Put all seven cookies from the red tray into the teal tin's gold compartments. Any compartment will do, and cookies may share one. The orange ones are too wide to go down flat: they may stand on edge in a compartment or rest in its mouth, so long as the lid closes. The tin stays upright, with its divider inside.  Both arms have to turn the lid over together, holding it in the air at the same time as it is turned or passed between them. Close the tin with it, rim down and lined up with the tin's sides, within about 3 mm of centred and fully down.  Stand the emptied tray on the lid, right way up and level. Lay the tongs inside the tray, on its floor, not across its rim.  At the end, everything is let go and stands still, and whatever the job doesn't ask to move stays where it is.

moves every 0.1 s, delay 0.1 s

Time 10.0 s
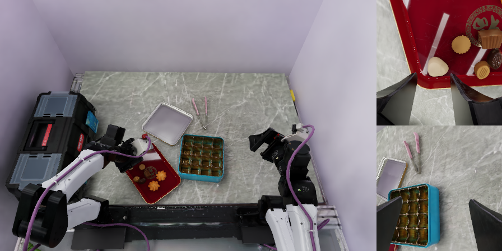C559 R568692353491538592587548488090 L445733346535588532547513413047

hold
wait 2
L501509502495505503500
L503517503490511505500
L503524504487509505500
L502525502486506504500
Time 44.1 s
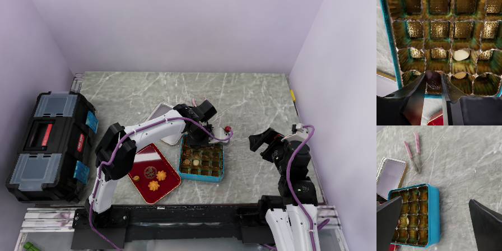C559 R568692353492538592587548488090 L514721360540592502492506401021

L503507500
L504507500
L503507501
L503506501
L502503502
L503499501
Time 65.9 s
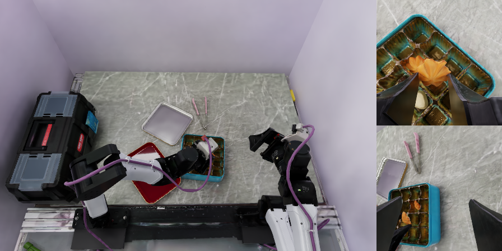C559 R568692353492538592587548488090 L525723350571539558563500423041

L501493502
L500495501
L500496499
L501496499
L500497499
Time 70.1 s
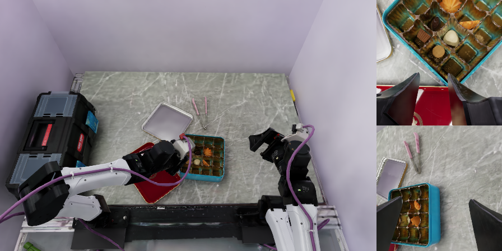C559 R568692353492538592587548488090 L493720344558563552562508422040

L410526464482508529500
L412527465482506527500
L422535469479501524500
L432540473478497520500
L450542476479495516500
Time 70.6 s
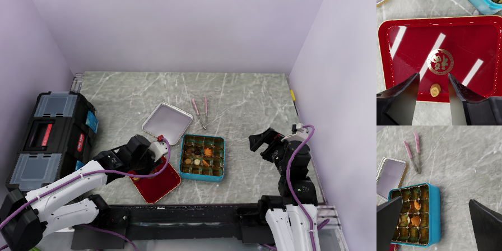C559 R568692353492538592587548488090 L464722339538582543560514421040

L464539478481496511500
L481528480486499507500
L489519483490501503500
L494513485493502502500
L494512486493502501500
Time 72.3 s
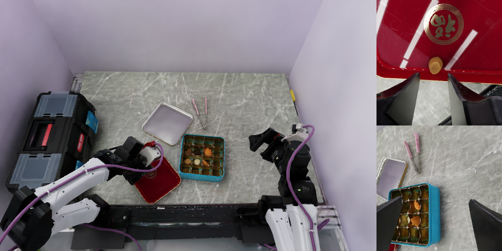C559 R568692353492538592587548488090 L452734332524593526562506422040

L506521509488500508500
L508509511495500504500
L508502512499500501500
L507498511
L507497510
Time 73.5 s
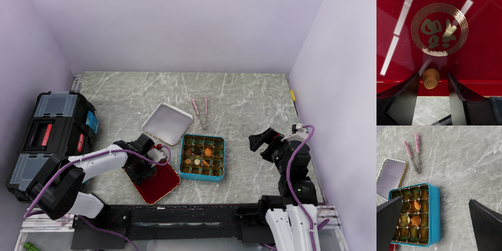C559 R568692353492538592587548488090 L452743332513599509562499422040

L501497502
L499498499
L498499498
L498499497
L498499498
L498499498
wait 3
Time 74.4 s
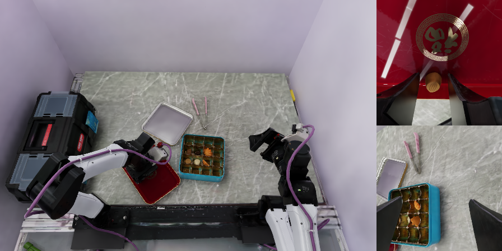C559 R568692353492538592587548488090 L453742333514598511562500422040

hold
hold
hold
hold
hold
L500501500500500500460
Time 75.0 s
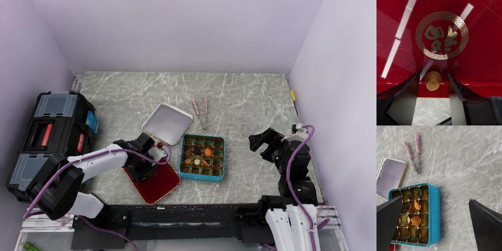C559 R568692353492538592587548488090 L453742333514598511562500421040

L500501500500500500460
L500501500500500500475
L500501500500500500480
L500501500500500500480
L500501500500500500480
L500490499504500497490
L500479498509500494490
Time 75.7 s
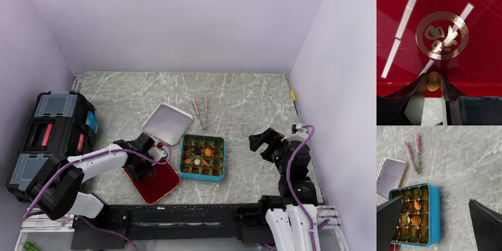C559 R568692353492538592587548488090 L453742333514598511562500421020

L500458498512497491490
L498446495512493491490
L517452496505481493490
L539460502499469494490
L561477506493462496490
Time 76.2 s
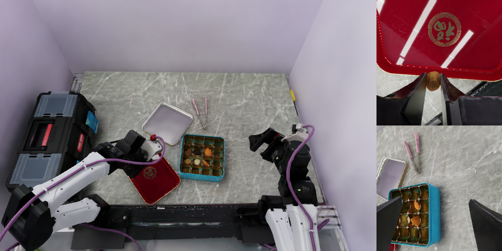C559 R568692353492538592587548488090 L457724334526592529568504426020

L568492507488456497490
L566500507487453499490
L566497508489451499490
L569494511491454499490
L570496511491456499490
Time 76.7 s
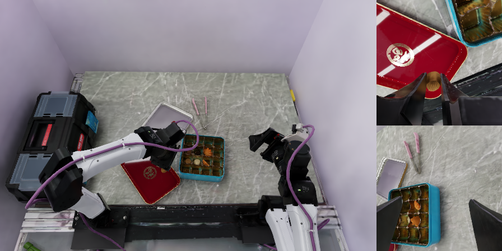C559 R568692353492538592587548488090 L485719337517596524592493461020

L564505509493467501490
L557513508495477502490
L539517505498488503490
L527517504500494504490
L512511502501496504490
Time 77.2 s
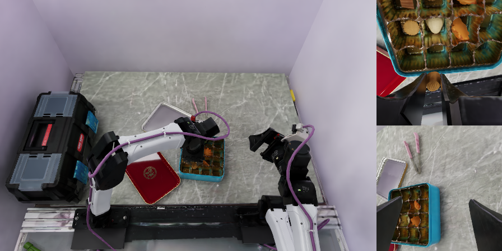C559 R568692353492538592587548488090 L511721341513597520599489489020

L505505502502497503490
L500503502502497503490
L498503502502498503490
L499503502502498503490
L499503502502498503490
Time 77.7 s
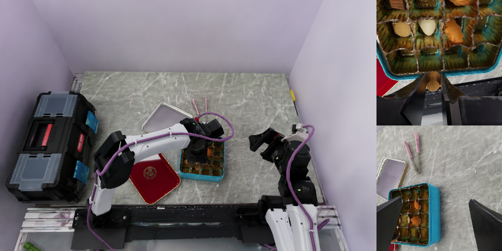C559 R568692353492538592587548488090 L513722341513597519599489489020

L499503502502498503490
L499504501502499502490
L499503500
L500502499
hold
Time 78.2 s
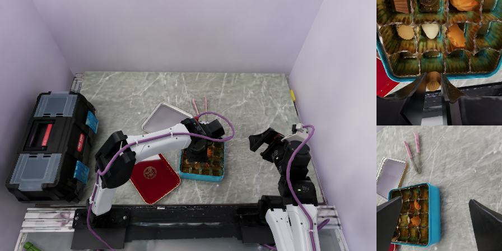C559 R568692353492538592587548488090 L513723342510597522599492491020

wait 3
L499502499
L498502499
L500511499498500503490
L501519500497500504490
L501524500497500505490
L502524500497500505490
L502516500498500503490
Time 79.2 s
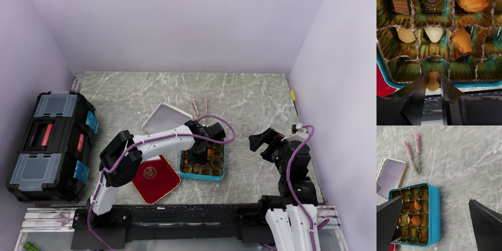C559 R568692353492538592587548488090 L512729342505598519600497491020

L502511500499500502490
L503505501
L503501501
L503500502500500499514
L503499502500500499509
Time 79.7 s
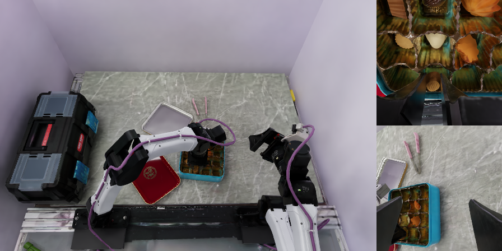C559 R568692353492538592587548488090 L512733341502598517600500491021

L503499502500500499508
L504499501
L503499501
L503499501
L504498502
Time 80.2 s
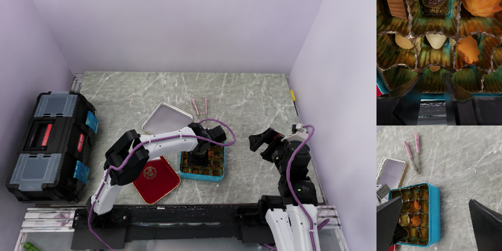C559 R568692353492538592587548488090 L512733341502599517600500491029

R492499512503496496460 L504498501
R483497524506491493460 L503498501
R466504539506482489460 L502486500502500496500
R454512549506477485485 L501474500503500494500
R449519551504474483489 L488460498505497491500
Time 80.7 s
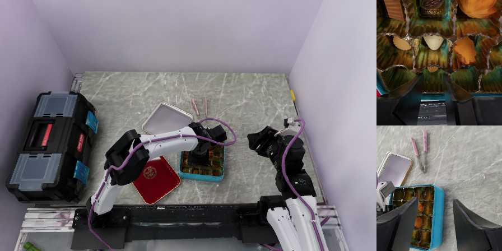C559 R561693359482538591590544499044 L513733342503598518600499491029

R447520551505473483500 L474447496507494488500
R456512543506477486500 L452453490507490489500
R462502536507480490500 L438468490505486493500
R463488534510480492500 L439488493502486497500
R462484535511479493500 L448500496500488500500
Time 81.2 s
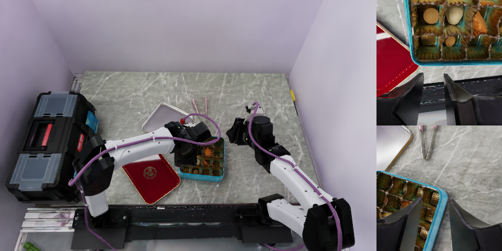C559 R545709373466552578594527522037 L500719338511597524599489498029

R455496538508475491500 L457504496500490501500
R450506540506473489500 L459503495501491501500
R452508536504474490500 L455499493502490500500
R457505531504477491500 L450497493502489500500
R462502526504477492500 L452498494502490500500
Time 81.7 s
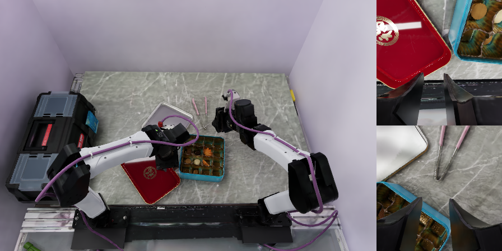C559 R531714387454556568587516546037 L484719335507597523599490510029

R462503524504477492500 L457500494501491501500
R455513528501472489500 L452503491500491502500
R449523529498468485500 L445505487498491504500
R442528535497467484500 L437505485498489503500
R441530536497467484500 L435503484498489503500
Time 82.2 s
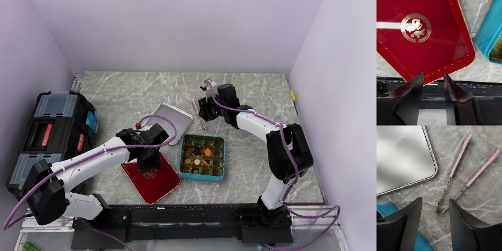C559 R515718402444561556573504569037 L469718334507596527597487523029

R445532533497473489500 L447504485499492503500
R451534529498479492500 L460505486498494503500
R465531516497486496500 L476508488497499503500
R474526508497490498500 L485509490496500503500
R484513499497493499500 L490509491496501503500
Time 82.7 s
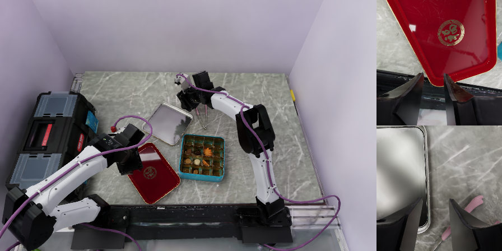C559 R497731419440568542554496584037 L454717332503596529593486534029

R489502497498495501500 L492508491497501502500
R491496495499496501500 L492508491497501502500
R491496494499496501500 L492508491497501502500
R491496494499496501500 L494506493497501501500
R491496494499496501500 L497502496
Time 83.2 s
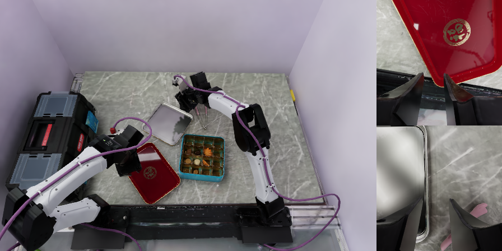C559 R495734420440569540553496585037 L452718330502596528593489534029

R492497494499496501500 L499501498
R495499495499497501500 L500501498
R499501497
hold
R502501500
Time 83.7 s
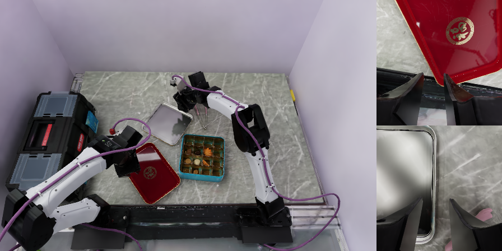C559 R493733418437568537549497587037 L452719330502596527594489533029

R502501501
R502501501
R502501501
R502501501
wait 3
R500509501499501500500
R500517502498501499500
R500523502497501499500
R500526502496501498500
R500520502497501499500
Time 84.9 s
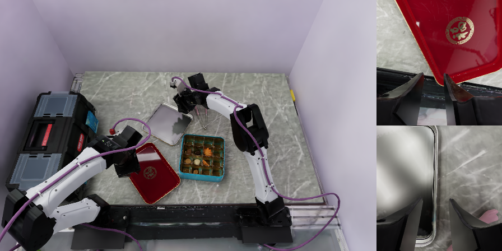C559 R493737417438570535549499587037 L452719329502596526594489533029

R499511503
R499501503
R498499503
R498499503
R499499503
R499499503
R499499503
R499500503
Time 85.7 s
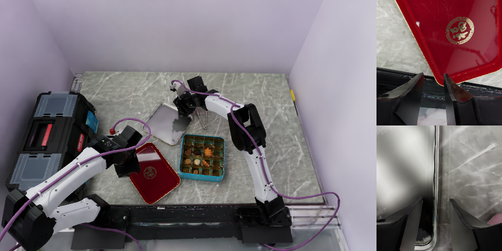C559 R493742417439572534549500587037 L452719329502596526594489533029

R499500502
hold
hold
hold
hold
hold
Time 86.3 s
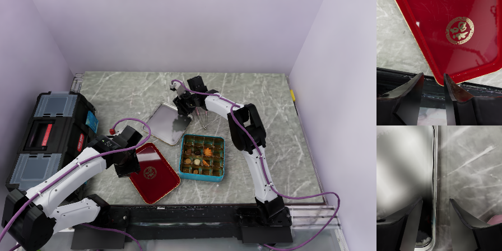C559 R493741418439571535549500587037 L452719329502596526594489533029

hold
hold
hold
hold
R501499501500500499464
R501499501500500499464
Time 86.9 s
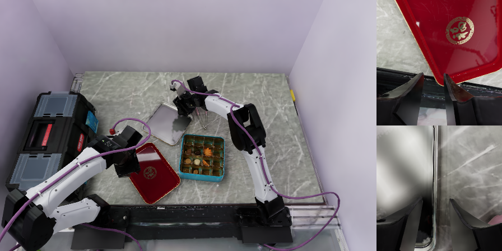C559 R493742417439571534549500587030 L452719329502596526594489533029

R500499500500500499478
hold
hold
R502500500
R503490497497500498500
R503481494495500497500
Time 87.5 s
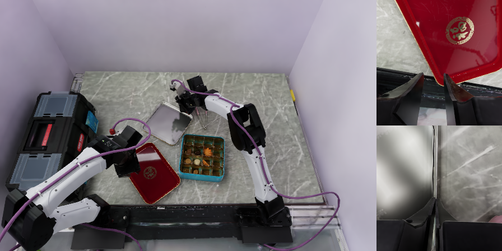C559 R493742418439571534550501587002 L452719329502596526594489533029

R501458498498500498500
R499438502502500499499
R497417503516499501499
R494398501530497502499
R492391485544495502499
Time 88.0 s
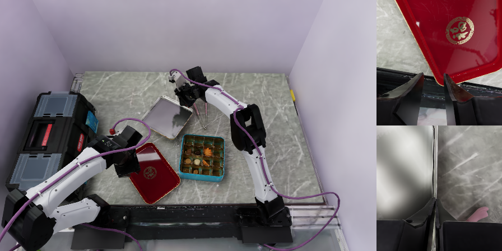C559 R494729419441573536550498586002 L452719329502596526594489533029

R486384475556492503499
R483393467558491504499 L502489503495495492517
R484404468556491504499 L504478505491490484517
R489420479549494504499 L503460518488480474512
R495433486542496504499 L505446528489475467500
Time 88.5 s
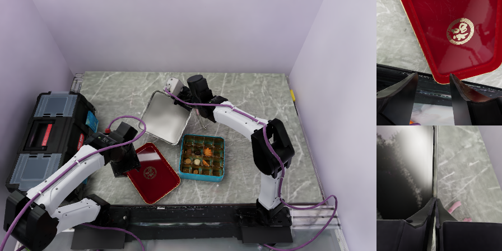C559 R490702404436550558539456581002 L450717331506597522589485543045

R496430484544497504499 L504446530490476468500
R497422476548496504499 L505452525491480470500
R496419469549495505499 L509459517491484473500
R495414467548494506499 L510461515491484474500
R497415471546495507499 L508455519491481472500
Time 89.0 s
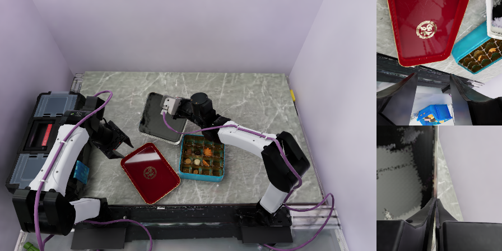C559 R488690395430524567530425559002 L447701344530594519561466572046

R500421473544497507499 L506450525491477470500
R501418465549496507499 L505452525492478471500
R501414455554495506499 L507457521493480474500
R502413449555494506499 L508453522491479471500
R503412447554493507499 L506446527490475467500
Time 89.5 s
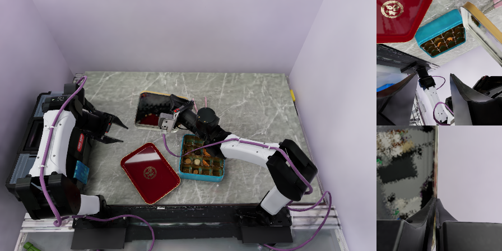C559 R484672385423493563526406521002 L445688354548585523528461588046

R505426456543494508499 L502440534490471465500
R506443465532495507499 L500439536490470464500
R508459474521497506499 L501449527492478471500
R508470479515497505499 L502459520495484478500
R508476482511498505499 L504473511497492485500
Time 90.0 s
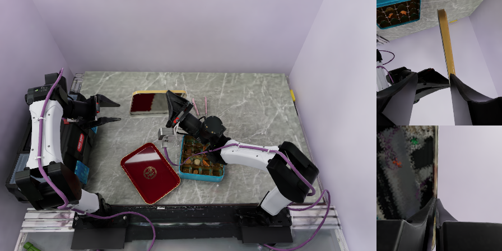C559 R482657376419471551527404488002 L442672366563570534486467593046

R508478484509498506499 L505481505499496489500
R508479485507499506499 L505484503501498492500
R508480486507499506499 L505485502501499493500
R507482487506499505499 L505486502502500494500
R506484491505499504499 L505486502502500494500
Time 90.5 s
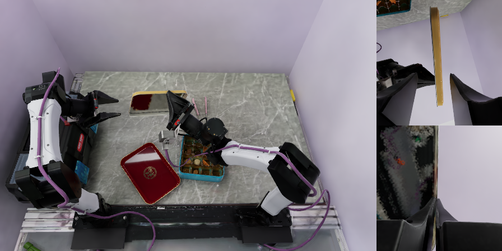C559 R483655374419467549529406483002 L442670368565567536478471593046

R504490496503499503499 L504488501502500495500
R501498499 L503492501501501496500
R499504502 L502496500
R499507503
R499507503498501498499
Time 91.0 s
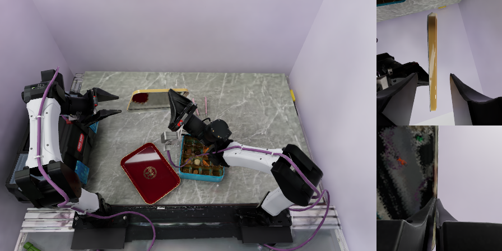C559 R485650371420460546534408479002 L443666369569563537477471593046

R499506503
R499505503
R498505503
R498505503
R498505503
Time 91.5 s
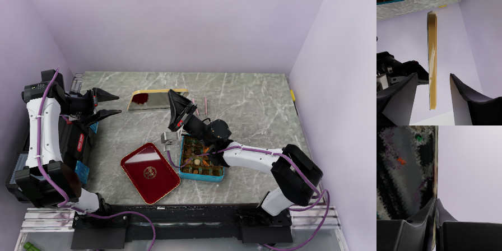C559 R485650371420461546533408479002 L443666368569562537476472593046

R499504502
R499502502
R499501501
hold
hold
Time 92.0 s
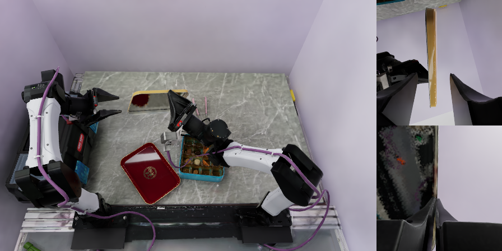C559 R484651372420463546532407481002 L443666368569562537477471593046

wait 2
L504506507503498501500
L509511514506497501500
L516517515505498501500
L521519513504498501500
L520515509503499501500
L516514506502499501500
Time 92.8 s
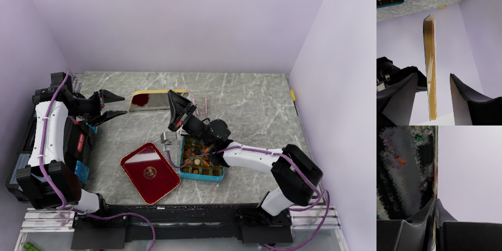C559 R484651372420463547532407480002 L447671371570561537477470593046

L510508504
L505505502
L502502501501498502500
L502502500
L502502499
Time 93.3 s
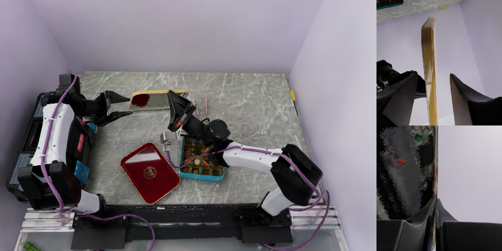C559 R484652372420463547531407481002 L450674373570561537477470593046

L502502499
L501502498
L502501498
L501501499
hold
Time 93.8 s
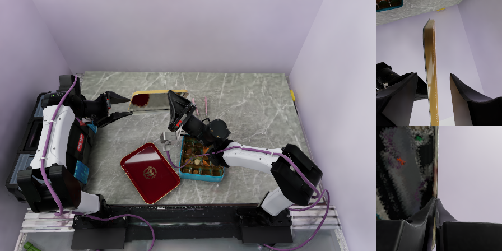C559 R484651372420463547531407481002 L450674372569562539476469592046

hold
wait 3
L502502502500501499500
L505504503501503498500
L505504503501503498500
L504503503500502498500
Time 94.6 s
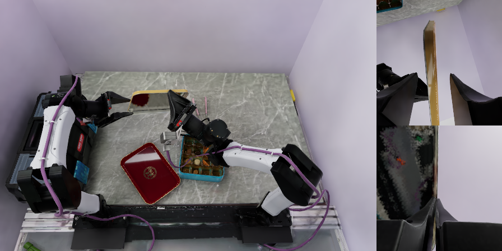C559 R484651372420463547532407480002 L451675372568562539476468592046

L503501503
L502501502
L502501502
L502501502
L502501502
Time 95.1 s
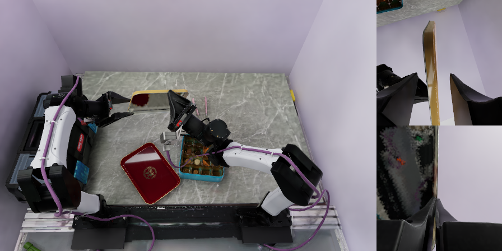C559 R484651372420463547532407480002 L451675373569562539477468592046

L502499501
L502498500
L501497499
L501497499
hold
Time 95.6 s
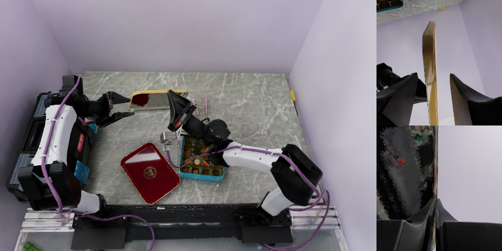C559 R484651372420463547532407480002 L452676373570561538477469592046

hold
hold
L500499500501500500460
L500499500501500500460
L500499500501500500468
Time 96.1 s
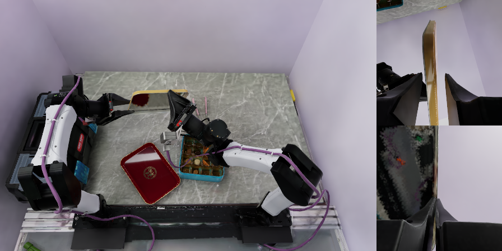C559 R484651372420463547532407480002 L452675373570560537477469592023

L499500500501500501487
L499500500501500501487
L499500500501500501487
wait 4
R500501500500499500523
R500501500500499500523
R500501500499499500520
R499504501
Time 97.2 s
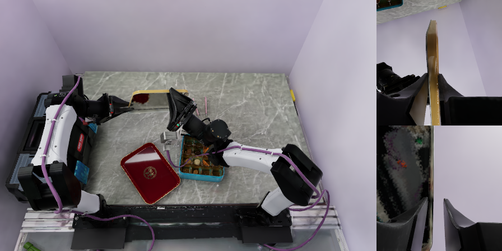C559 R485650372421461547533408479023 L452675373570560538477469592014

R499505502
R499505502
R499505502
R503509491498502498500
R507514480498503498500
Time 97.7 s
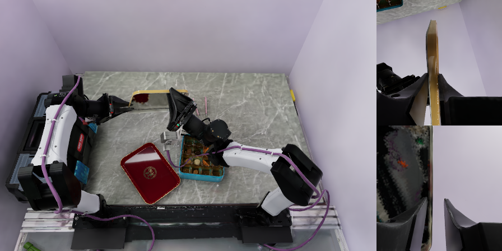C559 R484650371421461547533408480024 L452675373570560538477468592014

R521513475498507497500
R537507475498511496500
R553486499500517498500
R560472520501520499500
R552476530500519498500
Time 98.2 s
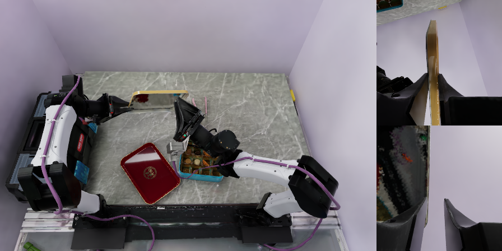C559 R493649364422462551532407480024 L452675373570560538478468592014

R544486535498518496500
R534489529498515496500 L511502507514503500490
R532487526498514496500 L521503514530507501490
R538481528500515497500 L536511509542511501490
R544475529500516498500 L545511507550514500490
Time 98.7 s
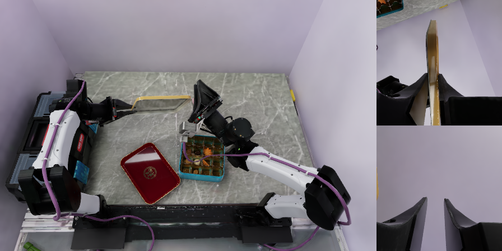C559 R507641375433464564527407475024 L456679372571557541482458589014

R541475526501515498500 L542508506547513500490
R535480521500513498500 L535501509542511499490
R535480523500513498500 L531495513542509499490
R541479528499515497500 L530496512543508499490
R549473533500518498500 L532503508543508499490
